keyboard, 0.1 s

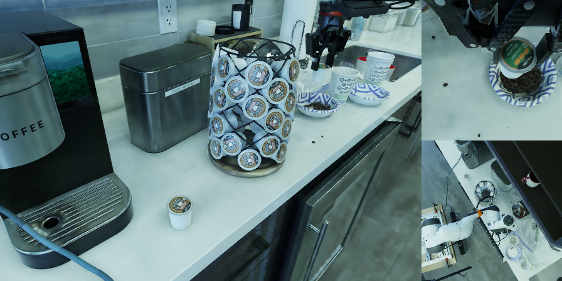R 326 257 807, 3 100 0, 90 -2 43, 50. Camera 426, 1 54 84, 100 -2 0

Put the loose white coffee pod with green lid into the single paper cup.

> d7 r2 w6 x2
